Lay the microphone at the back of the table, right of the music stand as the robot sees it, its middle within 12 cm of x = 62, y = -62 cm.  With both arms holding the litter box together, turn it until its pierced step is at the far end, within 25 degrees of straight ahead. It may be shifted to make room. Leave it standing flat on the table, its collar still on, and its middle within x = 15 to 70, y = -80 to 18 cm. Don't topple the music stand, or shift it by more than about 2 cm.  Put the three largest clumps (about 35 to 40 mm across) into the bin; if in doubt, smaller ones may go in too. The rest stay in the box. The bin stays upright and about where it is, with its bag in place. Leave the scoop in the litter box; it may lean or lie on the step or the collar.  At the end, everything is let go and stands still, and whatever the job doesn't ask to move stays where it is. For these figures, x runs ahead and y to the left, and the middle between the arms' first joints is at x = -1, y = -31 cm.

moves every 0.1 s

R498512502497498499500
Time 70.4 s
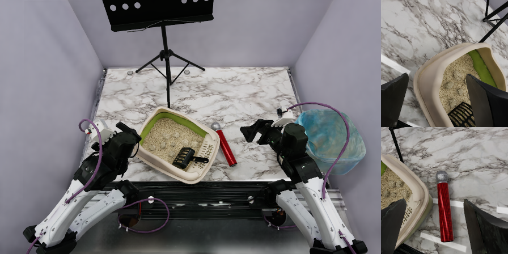C561 R559683350463531587589540524084 L435680339471542586578458547084

R497523504494496498500
R495536505491494497500
R494543507490493496500
R491541507492491496500
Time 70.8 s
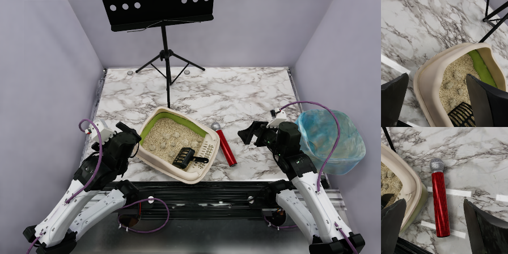C561 R558695351461543581589540522084 L435680339471542586578458547084

R489536508494491497500
R487532508496491498493
R486531509497492498493
R482531507498492498488
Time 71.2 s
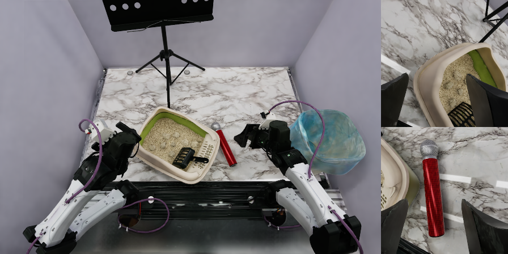C561 R556708352458554573589540522077 L435680339471542586578458547084

R480529506500492499493
R483517505502494500495
R485512507504496500490
R486507508504497500490
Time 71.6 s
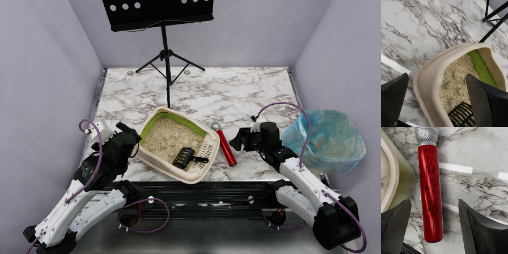C561 R551718351454559566588540526066 L435680339471542586578458547084

R486508507504498500493
R489508506503499501500
R491507506503500501492
R492504506503501501492
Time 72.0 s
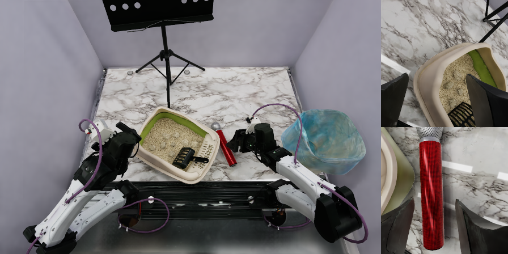C561 R548722351452560565588538529057 L435680339471542586578458547084

R492503506503501502493
R492503505502501502500
R494504504
R493504504
